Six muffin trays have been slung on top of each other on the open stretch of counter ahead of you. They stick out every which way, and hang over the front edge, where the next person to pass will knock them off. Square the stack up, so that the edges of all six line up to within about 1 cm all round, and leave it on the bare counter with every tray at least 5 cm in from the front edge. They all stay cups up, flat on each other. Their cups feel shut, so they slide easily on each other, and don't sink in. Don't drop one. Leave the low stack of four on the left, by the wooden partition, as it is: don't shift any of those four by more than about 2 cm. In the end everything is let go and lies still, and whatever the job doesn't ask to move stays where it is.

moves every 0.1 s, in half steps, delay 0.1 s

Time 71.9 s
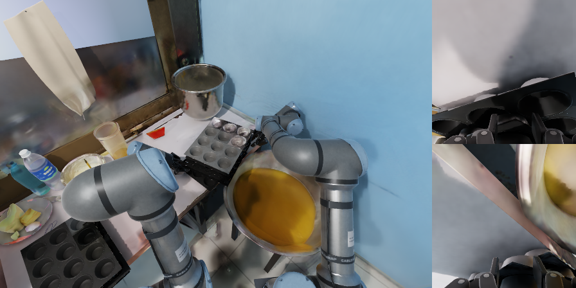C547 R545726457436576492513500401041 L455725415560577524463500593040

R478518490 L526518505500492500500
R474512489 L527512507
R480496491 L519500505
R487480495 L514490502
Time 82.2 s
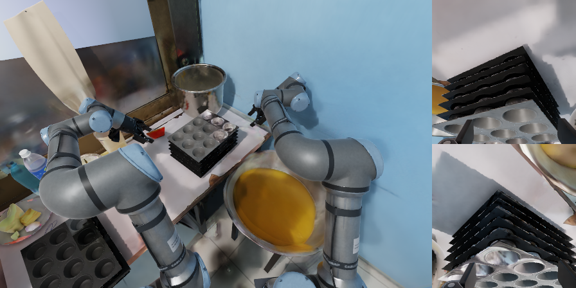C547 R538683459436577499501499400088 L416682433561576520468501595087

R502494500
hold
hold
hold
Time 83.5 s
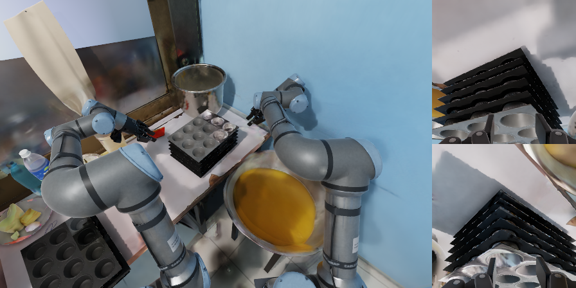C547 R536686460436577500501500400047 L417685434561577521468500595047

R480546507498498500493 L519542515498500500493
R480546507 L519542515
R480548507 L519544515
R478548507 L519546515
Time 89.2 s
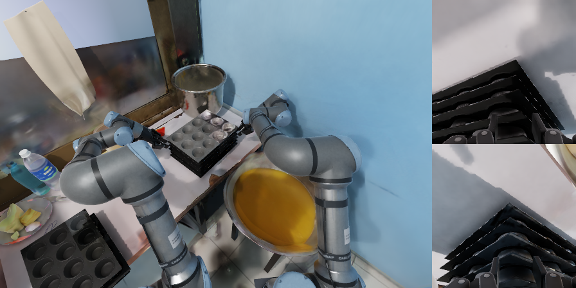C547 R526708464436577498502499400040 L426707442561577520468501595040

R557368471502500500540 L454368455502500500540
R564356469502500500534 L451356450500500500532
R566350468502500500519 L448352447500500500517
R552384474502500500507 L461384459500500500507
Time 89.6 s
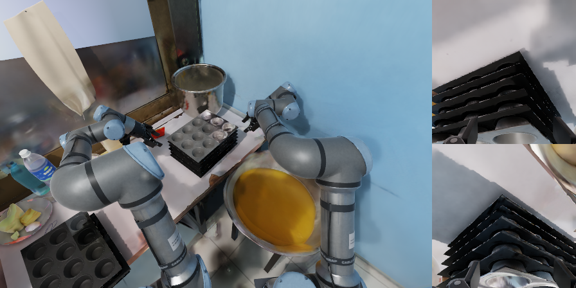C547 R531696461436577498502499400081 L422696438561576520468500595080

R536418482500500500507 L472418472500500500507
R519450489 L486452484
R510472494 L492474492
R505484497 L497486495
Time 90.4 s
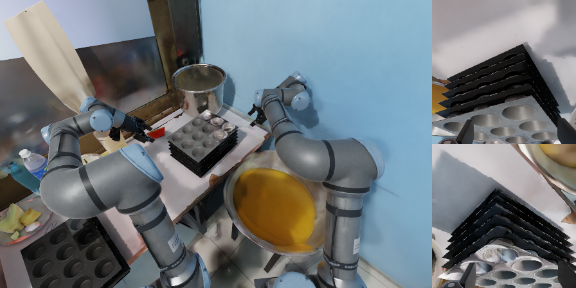C547 R537682458436577498502499400088 L417681433561576520468501595087

hold
hold
hold
hold
hold
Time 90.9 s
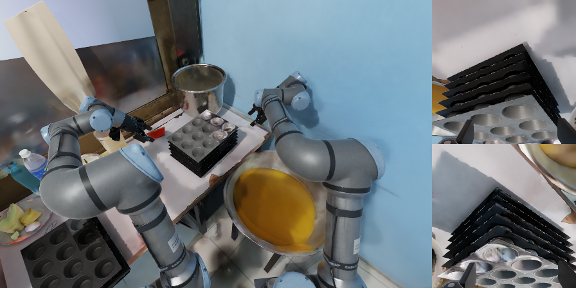C547 R537682458436577499502500400088 L417681433561576520468501595087

hold
hold
hold
hold
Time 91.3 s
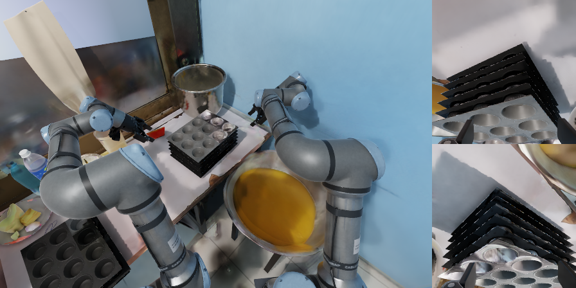C547 R537682458436577499502500400088 L417681433561576520468500595087

hold
hold
hold
hold
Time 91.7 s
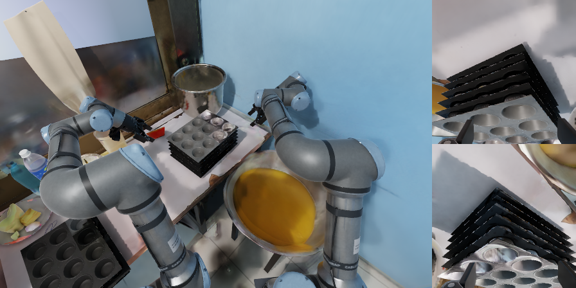C547 R537682458436577499502500400088 L417681433561576520468500595087

hold
hold
hold
hold
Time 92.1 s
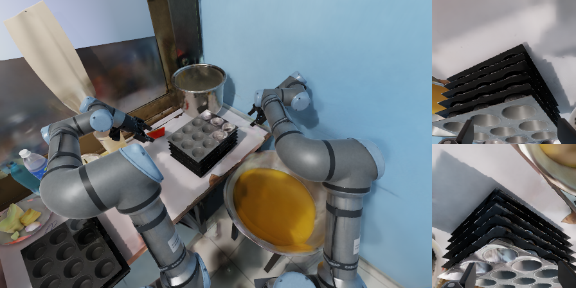C547 R537682458436577499502499400088 L417681433561576520468501595087

done
